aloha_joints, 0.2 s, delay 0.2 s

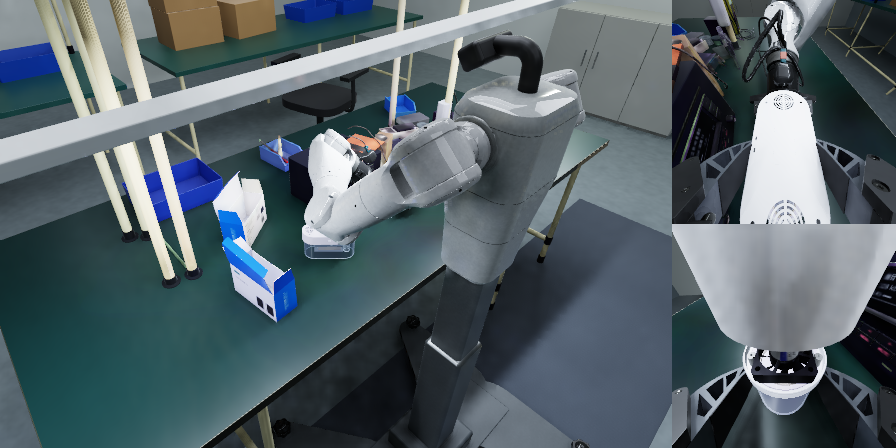R joints -31 -45 -30 -51 72 -41 51, 411 -172 24, 13 89 -44, 99 -14 0, 61. L joints 46 -79 -37 -69 2 24 -68, 420 -126 119, -11 -69 -72, -99 15 0, 70. Camera -356 752 867, 59 -53 -61, -67 -74 0
[0.803, -1.378, -0.651, -1.201, 0.038, 0.412, -1.179, 0.78, -0.536, -0.794, -0.520, -0.885, 1.253, -0.720, 0.883, 0.68]

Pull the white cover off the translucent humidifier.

[0.901, -1.287, -0.684, -1.395, 0.029, 0.494, -1.135, 0.62, -0.536, -0.794, -0.520, -0.885, 1.254, -0.721, 0.883, 1.00]
